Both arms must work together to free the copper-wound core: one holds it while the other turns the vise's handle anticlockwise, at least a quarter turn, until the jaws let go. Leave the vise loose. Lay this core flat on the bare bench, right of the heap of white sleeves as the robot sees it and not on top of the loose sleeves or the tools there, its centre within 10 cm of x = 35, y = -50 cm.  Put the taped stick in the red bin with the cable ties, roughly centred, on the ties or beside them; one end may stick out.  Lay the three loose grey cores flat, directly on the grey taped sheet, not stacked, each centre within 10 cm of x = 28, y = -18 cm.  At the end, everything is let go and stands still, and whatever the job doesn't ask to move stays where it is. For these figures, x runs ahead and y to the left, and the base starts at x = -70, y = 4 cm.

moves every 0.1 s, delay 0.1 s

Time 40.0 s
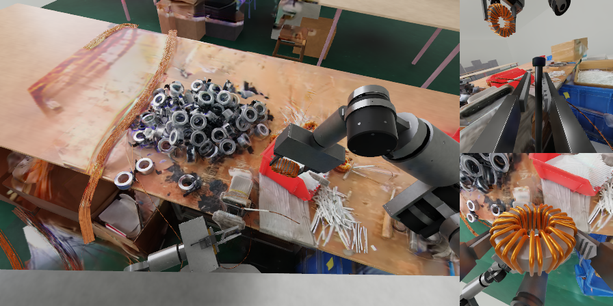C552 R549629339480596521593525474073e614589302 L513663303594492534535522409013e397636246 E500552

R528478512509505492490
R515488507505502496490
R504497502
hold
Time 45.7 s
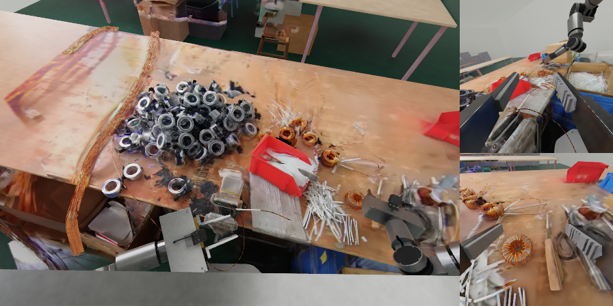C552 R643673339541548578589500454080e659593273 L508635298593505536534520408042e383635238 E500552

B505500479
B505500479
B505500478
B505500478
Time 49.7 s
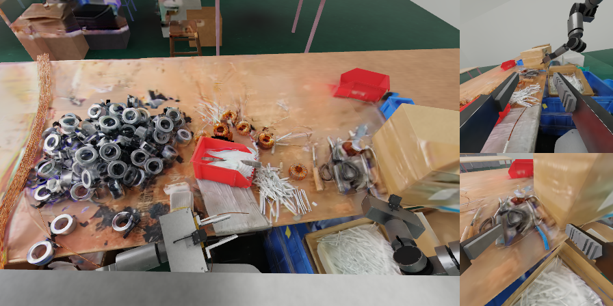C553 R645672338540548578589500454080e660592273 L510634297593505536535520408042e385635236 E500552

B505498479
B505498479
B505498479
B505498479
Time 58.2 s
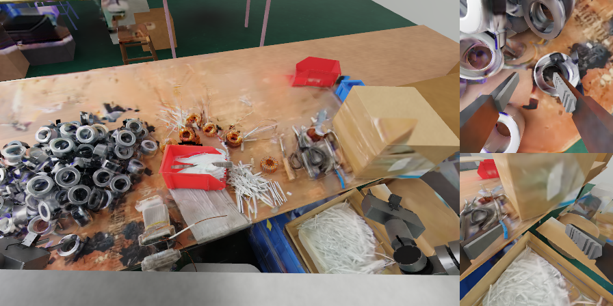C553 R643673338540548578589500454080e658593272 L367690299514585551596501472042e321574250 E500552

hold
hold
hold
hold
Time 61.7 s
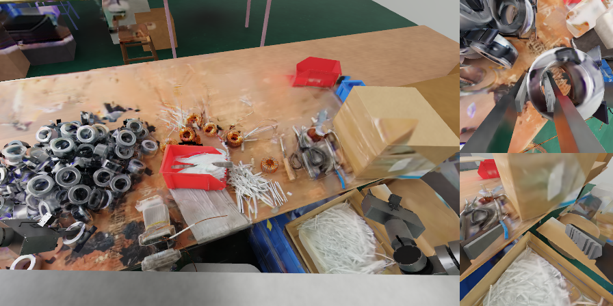C553 R643673338540548578589500454080e658593272 L387676309542583535587473459018e322568253 E500552

L522489521501514503490e511486541
L532486524500513501490e517483551
L544485523500515500490e523486551
L558485516500517499490e530489554
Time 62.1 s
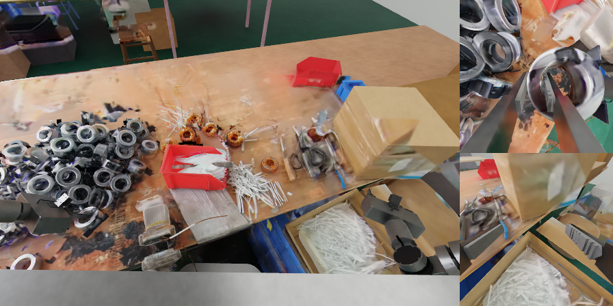C553 R643673338540548578589500454080e658593272 L401670318547584527577476440018e330561272 E500552

L569484508500519497490e535493551
L577483500499519494490e539497547
L582483490498519493490e542501543
L582483481497517492490e543503538
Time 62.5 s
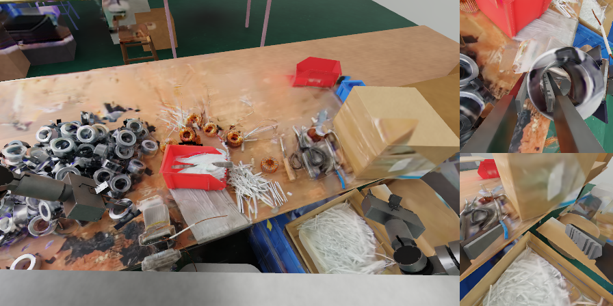C553 R643673338540548578589500454080e658593272 L433662319559580511555471422017e345559292 E500552

L577483474497516492490e541506531
L568484470495513492490e538507524
L555485471496511493490e531506518
L540488476497509495490e523505512
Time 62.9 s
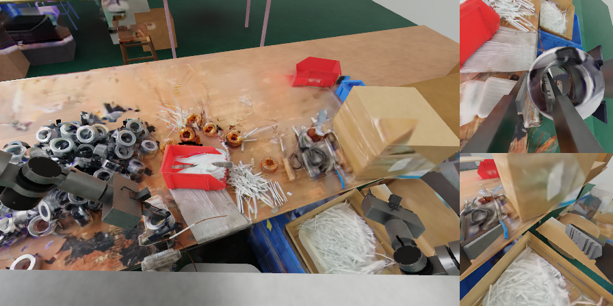C553 R643673337540548578589500454080e658593272 L463655308568573494534461414017e360560303 E500552

L523492486498505497490e514503506
L508497494e504502502
L502500498
hold
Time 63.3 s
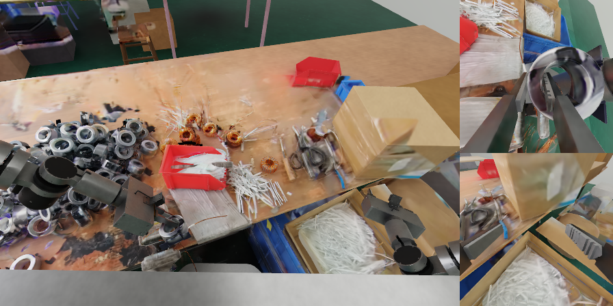C553 R643673337540548578589500454080e658593272 L469653304570571490529459413017e365561306 E500552

hold
hold
L501504504501499501490e502502501
L504515516503497502490e510507504
L508528530505494505490e519515507
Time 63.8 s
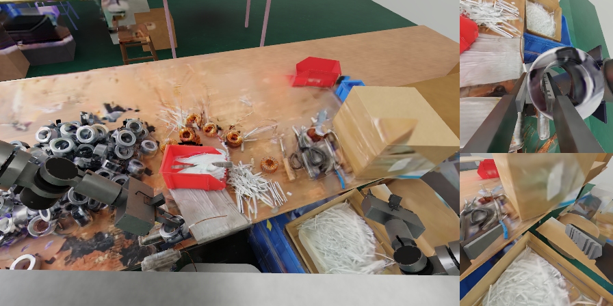C553 R643673338540548578589500454080e658593272 L470655307569572493530462413017e368564306 E500552

L511539540506491507490e529521508
L515546547509490508490e536528507
L519549549509488509490e543533505
L523547546509487509490e548536501
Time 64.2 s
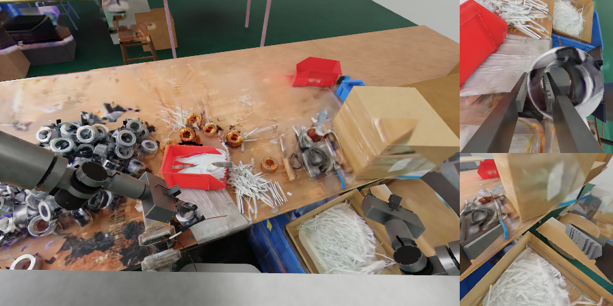C553 R643673337540548578589500454080e658593272 L476674328559579513548477415017e382574308 E500552

L524544542509485508490e549539495
L526539533508485508490e551538489
L525533523506486507490e550535485
L523527513504486506490e546530481
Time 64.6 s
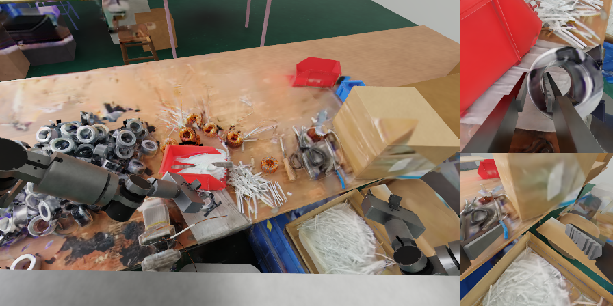C553 R643673337540548578589500454080e658593272 L486691344544583535568494427017e402589305 E500552

L520521505502487506490e541525480
L514516499500489505490e533520481
L511511495499492503490e524513485
L505507496500495502490e514507491
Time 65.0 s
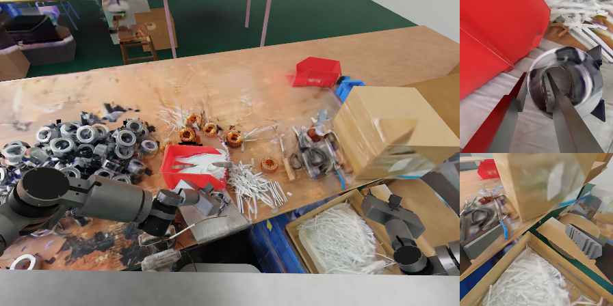C553 R643673337540548578589500454080e658593272 L492698344532585542579501439017e416597298 E500552

L503503497e506503496
L501501499
hold
hold
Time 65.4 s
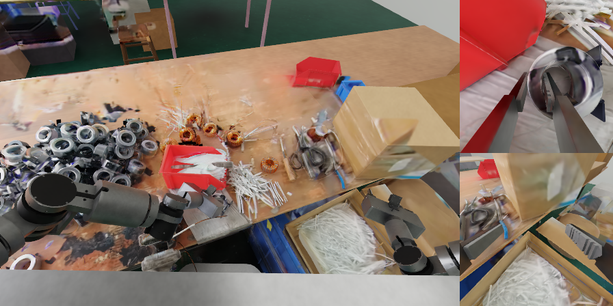C553 R643673337540548578589500454080e658593272 L493699344530585543580501441017e419598297 E500552

hold
L500499501500500500526
L500499501500500500526
L498485500500500499514
L497470499
L484465499503503492500
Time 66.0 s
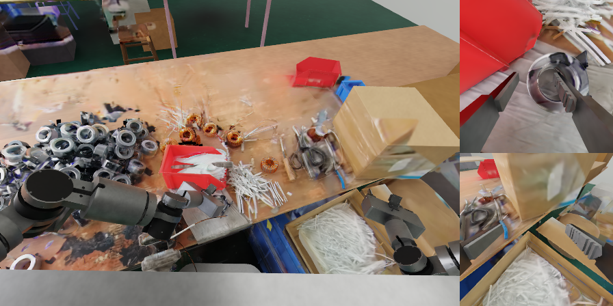C553 R643673337540548578589500454080e658593272 L492692344531585543580501440042e411597299 E500552

L470465500505506486500
L461467502506506486500
L463468497505506486500
L462469497504506486500
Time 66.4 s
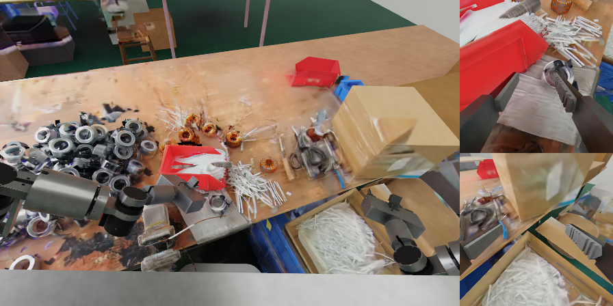C553 R643673338540548578589500454080e658593272 L479677343552572545573489432042e382597298 E500552

L461469497505506485500
L461469496505506485500
L461470496505506486500
L462469497505506486500
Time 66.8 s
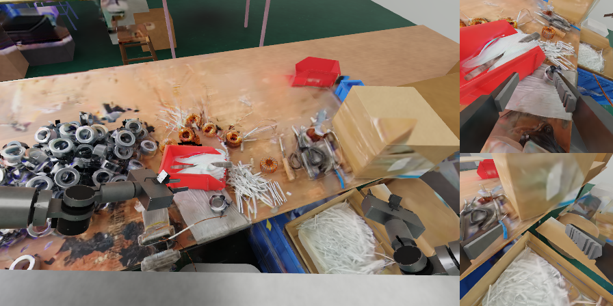C553 R643673338540548578589500454080e658593272 L464662341572554543561478424042e357601282 E500552

L463470494504506485500
L467474494504506487500
L472477494503505488500
L485488496501503493500
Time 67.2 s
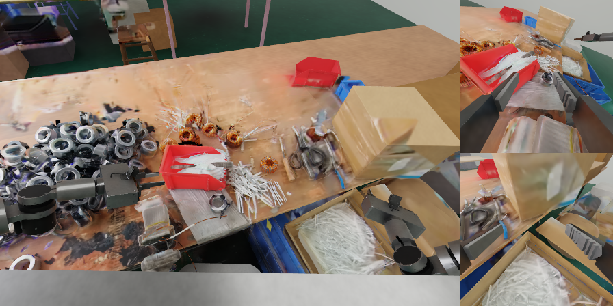C553 R643673338540548578589500454080e658593272 L450651339585536539549472418042e345604266 E500552

L497497500
hold
hold
L500498500e500500499
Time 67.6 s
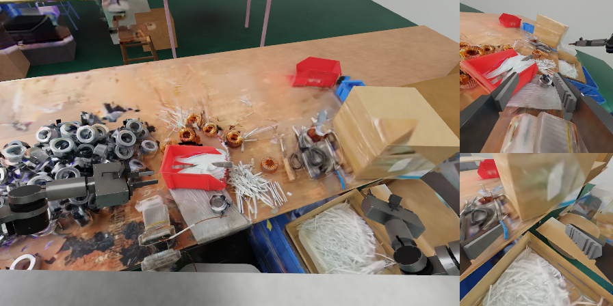C553 R643673338540548578589500454080e658593272 L448650339585535538549472417042e344605263 E500552

L502496501501498499500e501504495
L503493503503496497500e503509490
L501492503503494495500e504513484
L498492504502491494500e505516478
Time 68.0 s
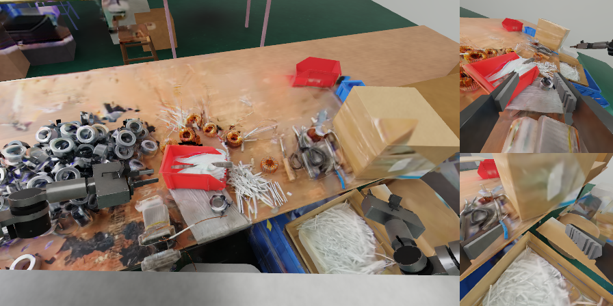C553 R643673337540548578589500454080e658593272 L448648340584530544552473419042e345608259 E500552

L493494505502489495500e507518472
L485497505502487496500e508518466
L475503503501484497500e509518459
L464511501498482498500e511516453
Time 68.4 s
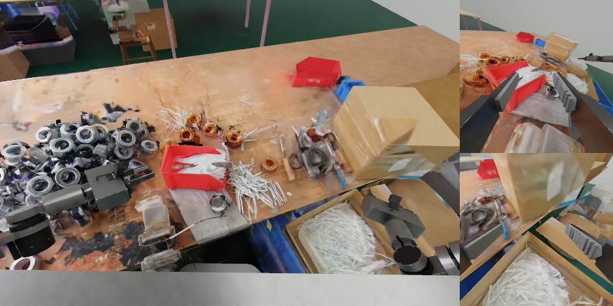C553 R643673338540548578589500454080e658593272 L442646343575523561566473430042e349615244 E500552

L455521494495481500500e512512448
L445528488493480503500e513507444
L436537478491480506500e513501441
L430545465489481509500e515495438
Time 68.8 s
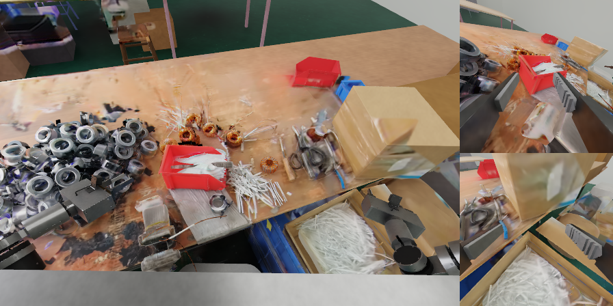C553 R643673338540548578589500454080e658593272 L418658338553533578584470455042e354618222 E500552

L425548453486482510500e518490436
L424549440484483510500e523485436
L418554419479483512500e527477430
L417552403477484512500e526469431
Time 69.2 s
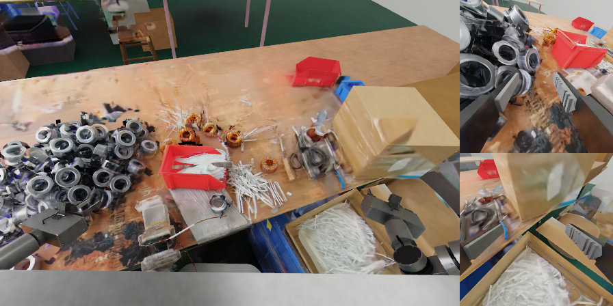C553 R643673337541548578589500454080e658593272 L387676317527555579596481481042e360612199 E500552

L430536408480488510500e521467446
L443524414482492509500e517467458
L450515420484493509500e515467465
L460509429486495508500e513470472
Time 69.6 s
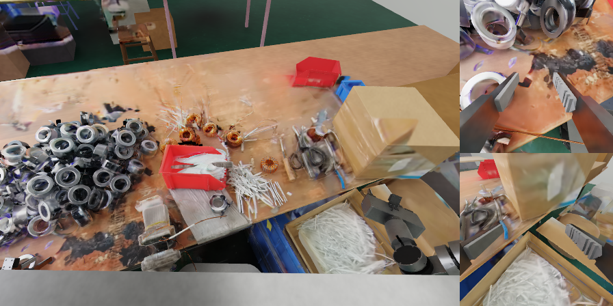C553 R643673338540548578589500454080e658593272 L361688279506578563600493499042e368600178 E500552

L469504442488497506500e511475480
L478500457491497504500e508481486
L487499476495498503500e505489492
L495500491e502496497
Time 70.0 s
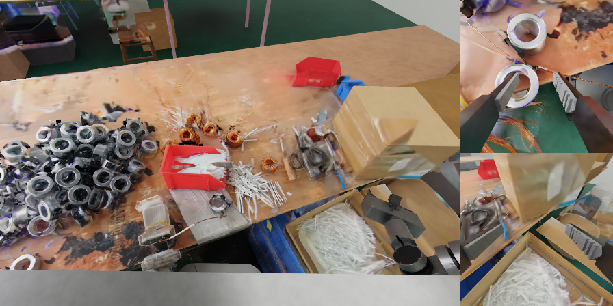C553 R643673338540548578589500454080e658593272 L351689260499585552600500503042e371591171 E500552

L498500498
hold
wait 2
L499512502e498507504
L500534506e500523513
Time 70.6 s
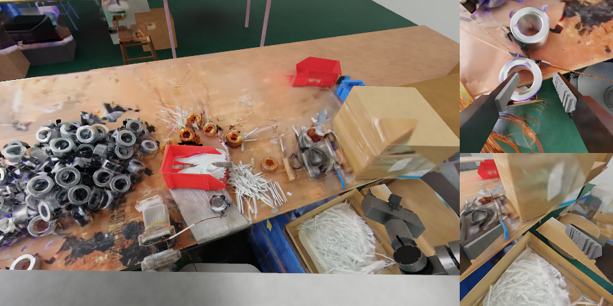C553 R643673338540548578589500454080e658593272 L350691260498586552600501503042e372593171 E500552

L501536507e502527515
L500517505e501513508
L500503501
hold
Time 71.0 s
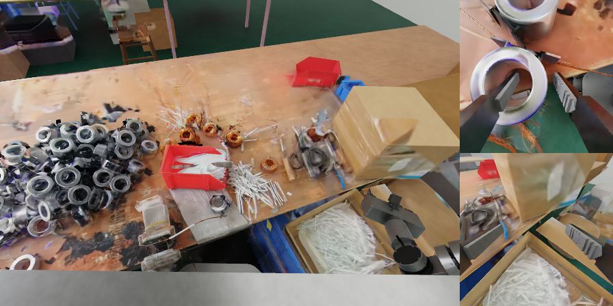C553 R643673338540548578589500454080e658593272 L350700262498586551600501503042e372598175 E500552

hold
hold
L499500500500500500460
L499500500500500500460
L500500500500500500479
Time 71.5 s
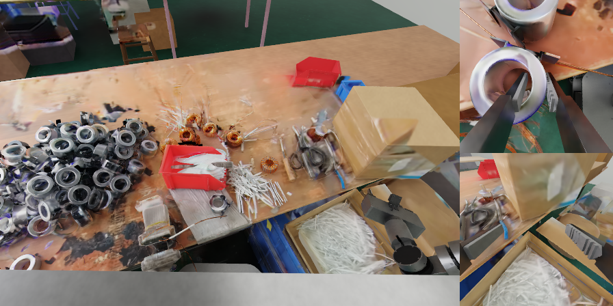C553 R643673338540548578589500454080e658593272 L350700262498586552600501503019e372598174 E500552

L500500500500500500482
L500500500500500500482
L500500500500500500482
L504487501500501501490
L507474503499501503490
L512472504498501504490
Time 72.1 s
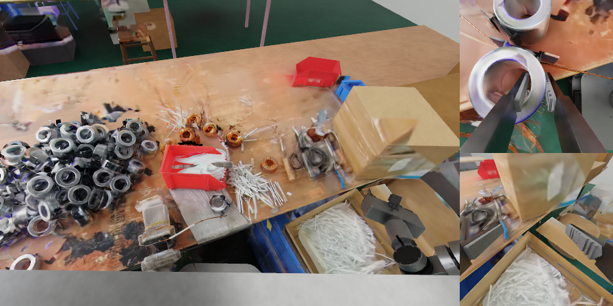C553 R643673338540548578589500454080e658593272 L352695262497586551600503502019e375597173 E500552

L516474505498502504490
L509486502
L502498500
hold
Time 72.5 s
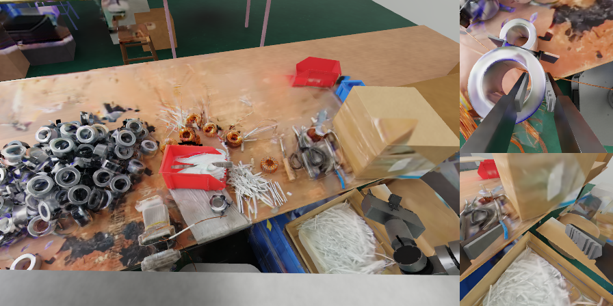C553 R643673338540548578589500454080e658593272 L356688263495587549600506500018e381597171 E500552

hold
L507500507501501499490e501504502
L528502526504505497490e502516510
L554501551507511494490e504530521
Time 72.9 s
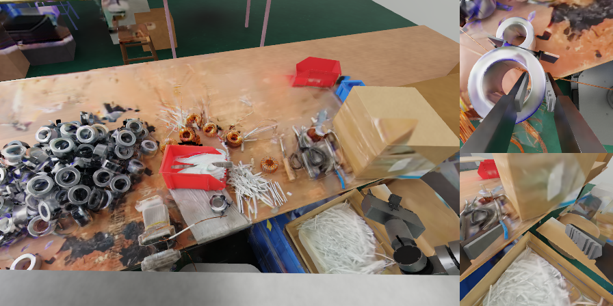C553 R643673338540548578589500454080e658593272 L361689268498586552600504497018e381602175 E500552

L576494572510516492490e505541533
L591482583513519493490e507545543
L600467587516523494490e509546552
L603454581517525496490e510542558
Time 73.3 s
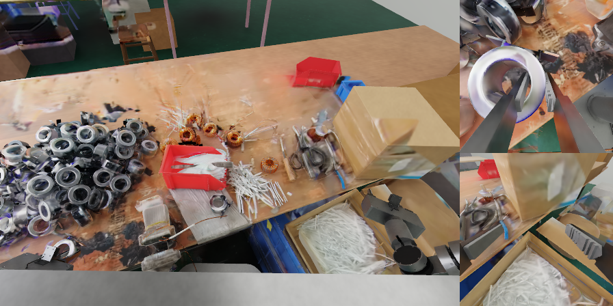C553 R643673338540548578589500454080e658593272 L399682301524574563595497468018e384618191 E500552

L598444573518524499490e510536562
L588443557518522501490e510527559
L573447541516519502490e509519552
L554457526512515503490e507512541
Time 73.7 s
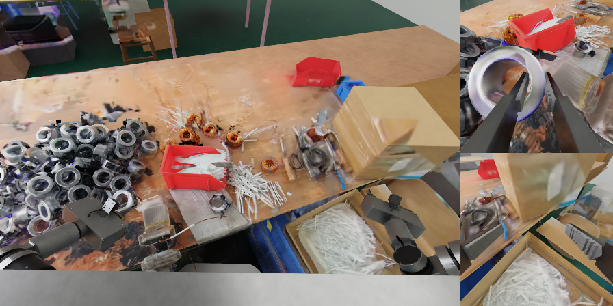C553 R643673338540548578589500454080e658593272 L438659326546558568579509439018e388630213 E500552

L531474514507509502490e505506525
L510490505503503501490e502502508
L502498501
hold
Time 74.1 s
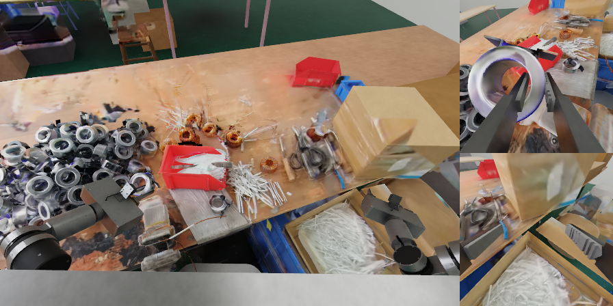C553 R643673338540548578589500454080e658593272 L446652330550554568574515434018e390632221 E500552

hold
hold
L503502501e501501502
L514510502498503500490e503502509
L527521502495506500490e505503518
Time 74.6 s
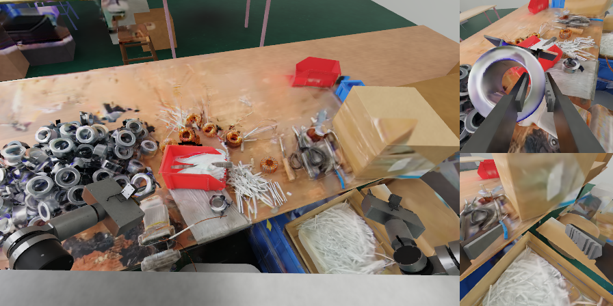C553 R643673338540548578589500454080e658593272 L448654330551555566573514433018e391633224 E500552

L537529503493507500490e508504526
L543535503491508501490e510503532
L545539502490509503490e511502538
L543542501490510505490e512499540
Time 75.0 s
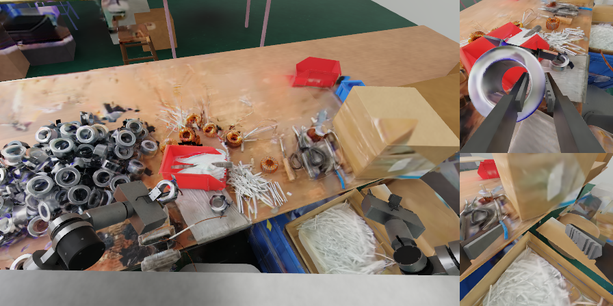C553 R643673338540548578589500454080e658593272 L466670331557565551564505423018e395634236 E500552

L537543502490509506490e513497542
L528542504490507507490e513494541
L518539506491506509490e513492540
L509535508493504510490e512490536
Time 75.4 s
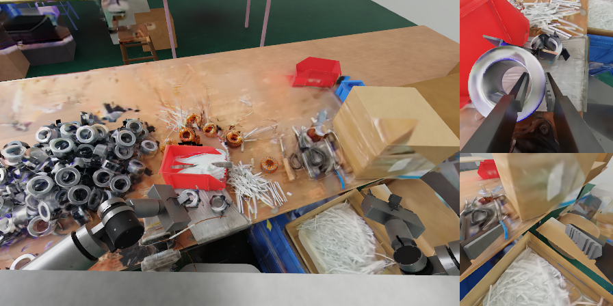C553 R643673338540548578589500454080e658593272 L478689332554577534554500416018e400632253 E500552

L501529509494502509490e510490531
L496522510495501508490e509490525
L495515509497500506490e507492519
L496508506499500504490e503495511
